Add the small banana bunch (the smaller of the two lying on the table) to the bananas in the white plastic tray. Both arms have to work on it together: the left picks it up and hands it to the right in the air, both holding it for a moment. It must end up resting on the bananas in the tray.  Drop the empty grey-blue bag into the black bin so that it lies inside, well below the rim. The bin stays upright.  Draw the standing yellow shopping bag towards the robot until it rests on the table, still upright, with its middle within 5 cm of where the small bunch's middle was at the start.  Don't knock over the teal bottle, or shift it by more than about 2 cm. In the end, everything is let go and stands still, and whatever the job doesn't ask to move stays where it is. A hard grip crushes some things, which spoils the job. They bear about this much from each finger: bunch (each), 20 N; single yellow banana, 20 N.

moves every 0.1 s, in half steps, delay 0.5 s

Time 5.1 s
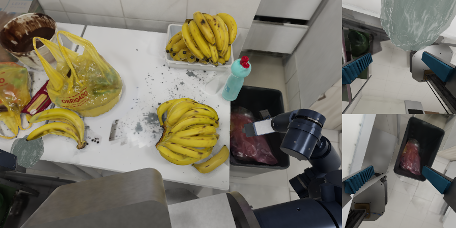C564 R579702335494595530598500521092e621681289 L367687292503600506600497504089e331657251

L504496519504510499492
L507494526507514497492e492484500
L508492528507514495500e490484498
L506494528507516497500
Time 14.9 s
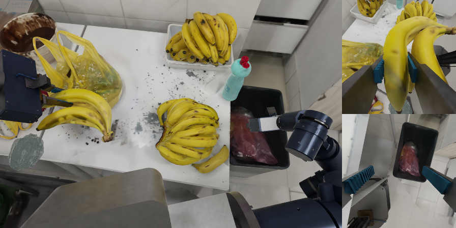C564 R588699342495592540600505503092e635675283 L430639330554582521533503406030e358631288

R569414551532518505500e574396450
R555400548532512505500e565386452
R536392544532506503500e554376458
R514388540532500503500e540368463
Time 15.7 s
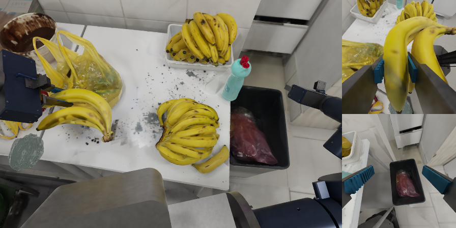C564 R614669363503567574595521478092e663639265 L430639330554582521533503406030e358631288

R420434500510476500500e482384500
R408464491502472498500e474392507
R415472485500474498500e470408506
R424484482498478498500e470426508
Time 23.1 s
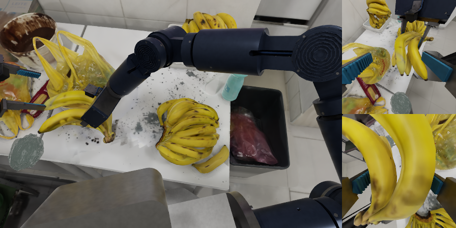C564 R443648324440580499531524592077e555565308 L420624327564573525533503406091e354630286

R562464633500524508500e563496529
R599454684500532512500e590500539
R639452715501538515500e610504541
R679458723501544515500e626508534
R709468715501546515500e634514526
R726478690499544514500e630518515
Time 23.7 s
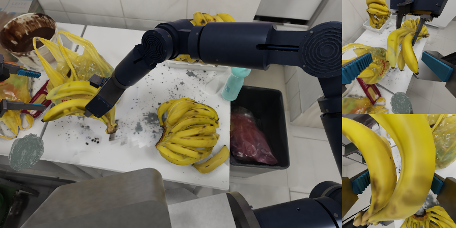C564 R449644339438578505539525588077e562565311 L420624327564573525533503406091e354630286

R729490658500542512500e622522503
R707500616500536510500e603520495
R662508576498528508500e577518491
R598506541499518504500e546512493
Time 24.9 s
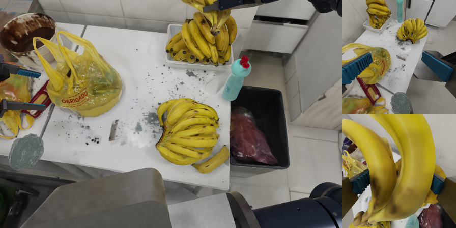C564 R534635415440566545578535552077e612572319 L420624327564573525533503406091e354630286

R504528501e507512506
R502504500
hold
hold
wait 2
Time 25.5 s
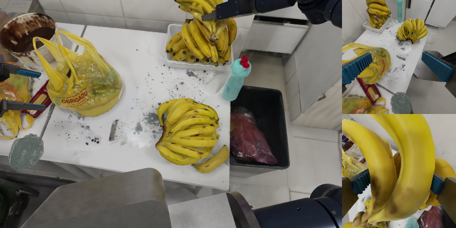C564 R534644414440566545578535552077e613574320 L420624327564573525533503406091e354630286

R500502500
R500504500
R500504500
R500506500
R500506500
R500506500
R498506500
R498504500
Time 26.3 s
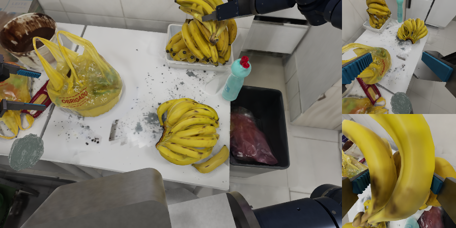C564 R535644414440566545578535552077e614575320 L420624327564573525533503406091e354630286

R500504500
R500506500
R500506500
R500500500
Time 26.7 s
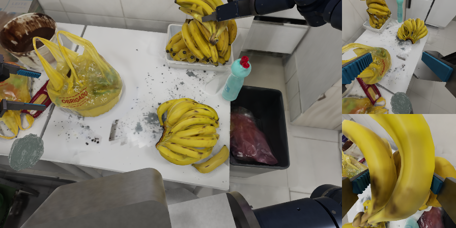C564 R534645415440566545578535552077e614575320 L420624327564573525533503406091e354630286

R500500500
hold
hold
R500502500500500500516
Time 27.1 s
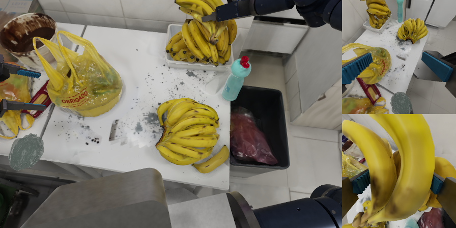C564 R534645415440566545578535552077e614575320 L420624327564573525533503406091e354630286

R500500500500500500516
hold
hold
hold
hold
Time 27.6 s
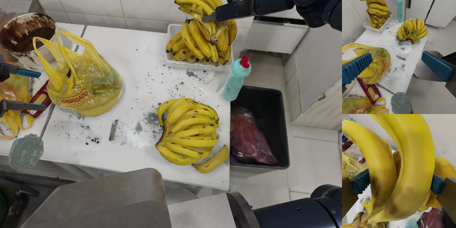C564 R534645415440566545578535552088e614575320 L420624327564573525533503406091e354630286

R510488492
R519474486
R534452474
R546436465
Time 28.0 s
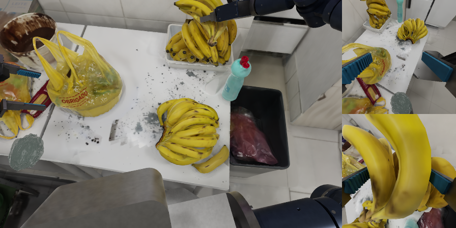C564 R534645415440566545578535552093e615575319 L420624327564573525533503406091e354630286

R547436469
R543442472
R524468484
R505492497
hold
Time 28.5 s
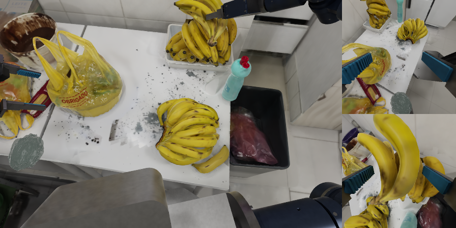C564 R541636410440566545578535552093e619571314 L420624327564573525533503406091e354630286

hold
hold
L485518501495492503500e491510494
L446568505488474510500e465534472
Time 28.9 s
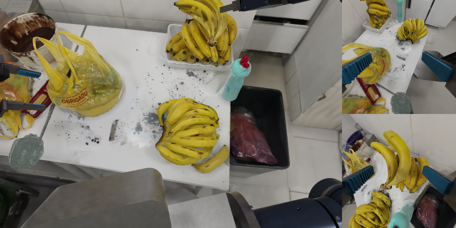C564 R547628406440565546578535552093e623566308 L420624327564573525533503406091e353631285

L400626498478456518500e434560444
L366666476470444525500e415570415
L354680447469440530500e409566395
L358670418468444534500e415550387
L379644402471456533500e430530394
L408604410478468526500e448514414
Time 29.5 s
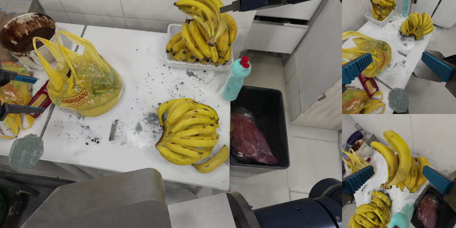C564 R547628406440565546578535552093e623566308 L405643326550581529555496417091e344638276

L447558440487482516500e470504447
L480520478495494505500e490500480
L496502497
hold
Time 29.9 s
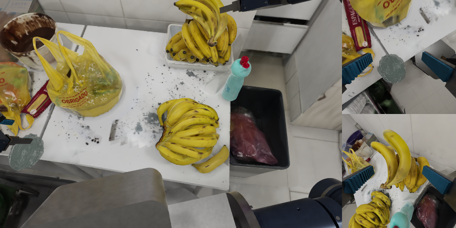C564 R547628406440565546578535552093e623566308 L379673311521595524581497442091e331646259

hold
hold
L496512497500496500500
L493524496502492500500
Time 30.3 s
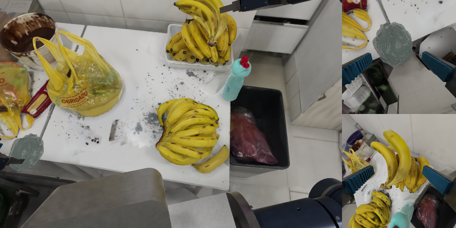C564 R547628406440565546578535552093e623566308 L373680304512597520586500449091e325648250

L491526496502490500500
L493520494500492500500
L496522497500492500500
L498526502502490498500
L497528504502490498500
L500518502
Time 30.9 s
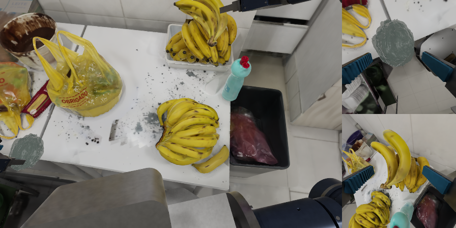C564 R547628406440565546578535552093e623566308 L371685303511597522588500453091e325651247

L502516502
L503522505
L503526505
L503528507
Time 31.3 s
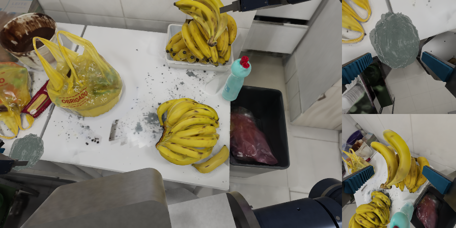C564 R547628406440565546578535552093e623566308 L370690304510597524591501459091e326654244

L503528507
L503526505
L502514502
L502514502
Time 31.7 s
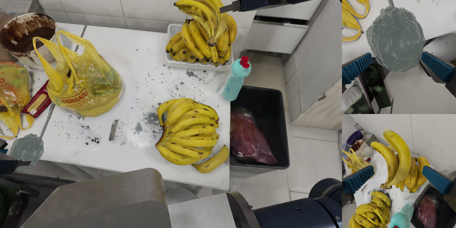C564 R547628406440565546578535552093e623566308 L371693304510597524592501460091e327657242

L503520505
L502512502498500500460
L500504500500500500460
L500500500500500500460
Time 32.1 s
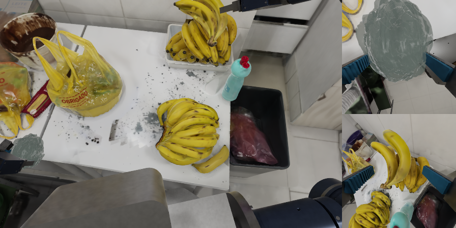C564 R547628406440565546578535552093e623566308 L371699306510597524592501460091e328660241

L500500500500500500460
L502500500500500500460
L500500500500500500477
L500500500500500500490
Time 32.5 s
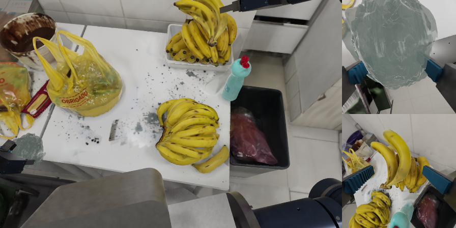C564 R547628406440565546578535552093e623566308 L372701306510597524592500460047e328661241

L500500500500500500490
L500500500500500500490
L500488502
L501476504
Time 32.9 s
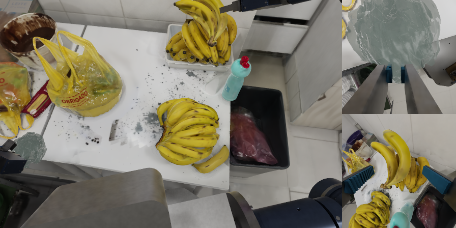C564 R547628406440565546578535552093e623566308 L372701306510597524592500460010e328661241

L516454510502506498490
L532436515505512495490
L551426519508518491490
L567422520510522490490
L571420521512524490490
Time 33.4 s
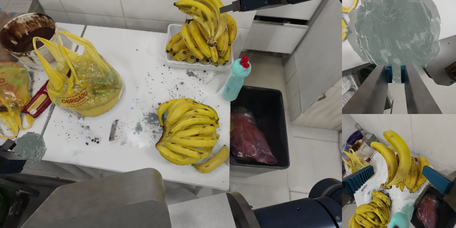C564 R547628406440565546578535552093e623566308 L372698307510597524592500460010e329659243

L571420521513526488490
L571420521511526488490e514458552
L571420521511524488490e518454553
L571420521513524488490
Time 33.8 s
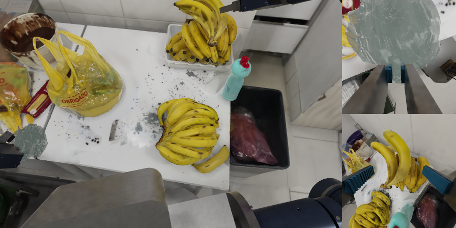C564 R547628406440565546578535552093e623566308 L384681311521594527584497446010e330653254

L571420521512524490490
L573418521512524490490
L574418519511526488490
L572420519511526488490
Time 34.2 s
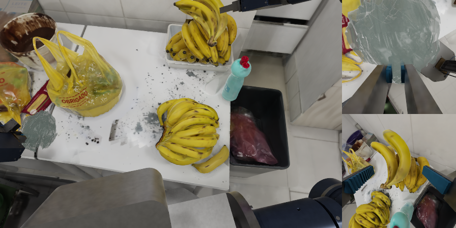C564 R547628406440565546578535552093e623566308 L398666314533590529574495433010e334646264

L572420519513524488490
L574420519511524488490
L574420519511526488490e562468545
L556436514510520492490e558478536
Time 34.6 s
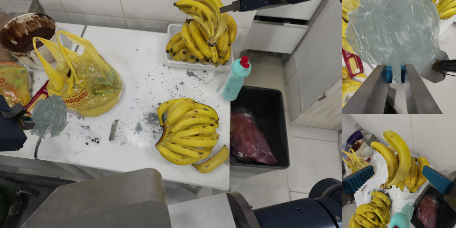C564 R547628406440565546578535552093e623566308 L416647319547583529557496418010e342636276

L541454508505514495490
L522478504503506496490
L506494501
hold
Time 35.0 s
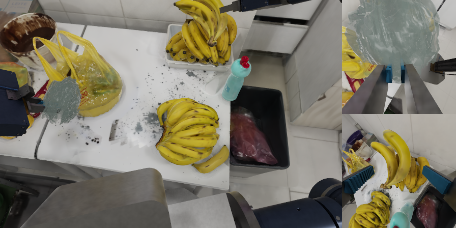C564 R547628406440565546578535552093e623566308 L431630324560576526541499409010e351629284

hold
hold
R475490493502494498500e491496502
R405462466509480496500e466482505
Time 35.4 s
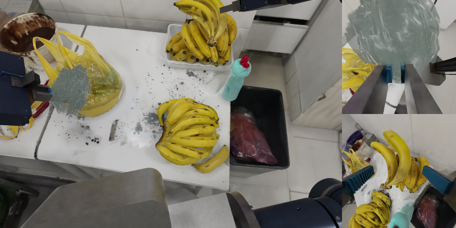C564 R547628406440565546578535552093e622566308 L435626324562575525536500407010e356627288

R322434424516462493500e436466505
R265420374522448490500e410456502
R240424324525438489500e393454494
R248438285527434487500e384456486
R277462264525438487500e386462477
R325484272521444488500e397472473
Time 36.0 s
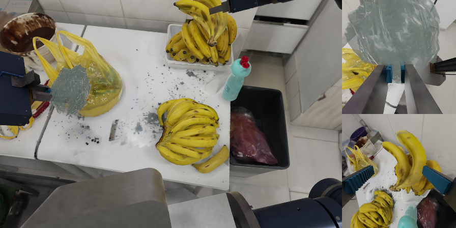C564 R519619394434565538566527570093e612561308 L435626324562575525536500407010e356627288

R378500309516454491500e421482476
R434504382509474494500e455490482
R478502457504490499500e483496492
R495500493
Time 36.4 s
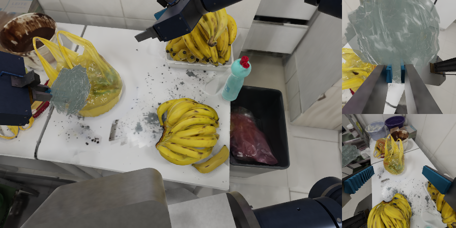C564 R473607353427565519533509594093e594554306 L435626324562575525537500407010e356627288

hold
hold
hold
R470528506e467510510
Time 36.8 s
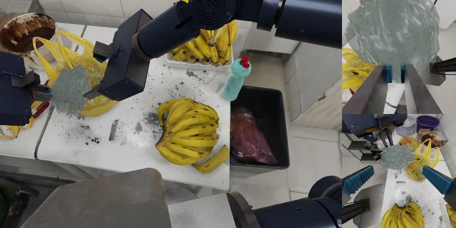C564 R456607326426567508511500599093e581551302 L435626324562575525537500407010e356627288

R412580512e411538527
R403590505e400546528
R454546495e451524512
R492508498
hold
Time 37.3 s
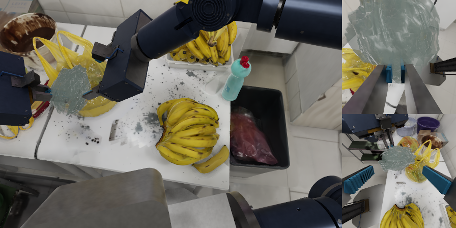C564 R450612328426567508511500599093e575553304 L435626324562575525537500407010e356627288

hold
hold
R500500500500500500460
R500500500500500500460
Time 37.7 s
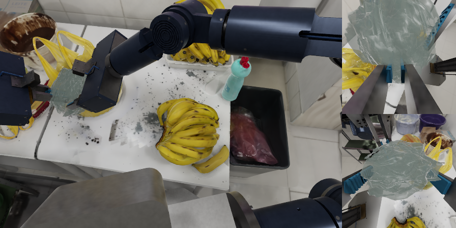C564 R441621327426567508511500599093e566557306 L435626324562575525537500407010e356627288

R500500500500500500460
R500500500500500500460
R500500500500500500460
R500500500500500500472
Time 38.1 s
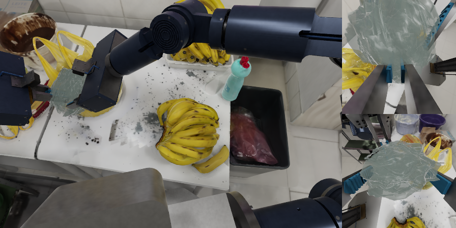C564 R441621327426567508511500599074e566557306 L435626324562575525537500407010e356627288

R500500500500500500487
R500500500500500498492
R500500498500500500492
R500502498500500500492
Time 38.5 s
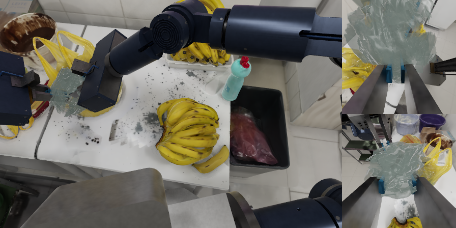C564 R441620328426567508511501599014e566557306 L434627325561575525538500407010e356627288

hold
hold
hold
hold
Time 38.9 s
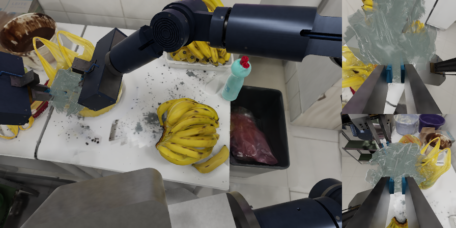C564 R441620328426567508511500599009e566557306 L434627325561575525538500407009e356627288

L502500500500502500540
L502500500500502500540
L500500500500500500540
L500500500500500500524
L500500500500500500508
hold
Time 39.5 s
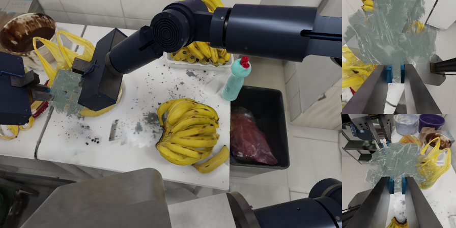C564 R441620328426567508511500599009e566557306 L434626325562575525537500407024e356627288

hold
hold
hold
L487484495500500500522
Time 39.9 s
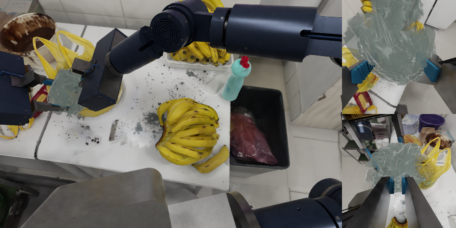C564 R441620328426567508511500599009e566557306 L434626325562575525537500407069e356627288

L474470488500500500522
L460454484504500493506
L453442482507500485500e482502488
L455444482508500481500e486512489
L459450483508500479500
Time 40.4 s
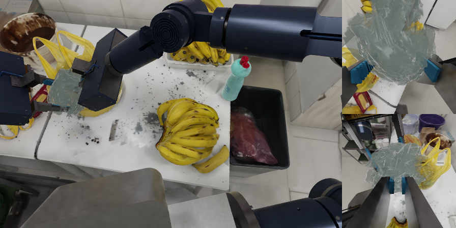C564 R441620328426567508511500599009e566557306 L434625324562574524536500407086e355626287

L475474491504500489500
L495496497
hold
hold
